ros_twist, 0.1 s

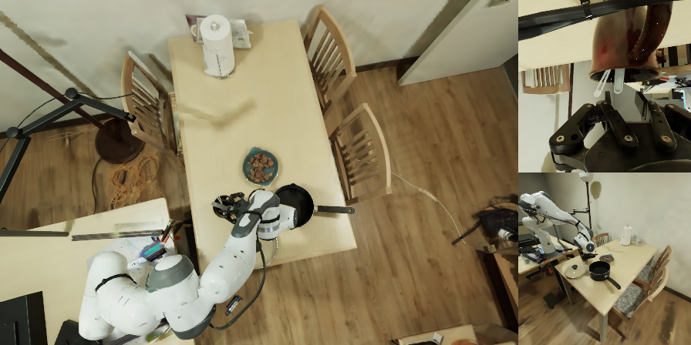R 399 210 146, -78 41 -47, -46 -89 0, 43. Camera 509 37 1368, 7 22 -97, 96 -27 1

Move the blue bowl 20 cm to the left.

twist: {linear: {x: 0.036, y: -0.022, z: 0.128}, angular: {x: -0.19, y: -0.18, z: -0.26}}
gripper: {position: 0.043}
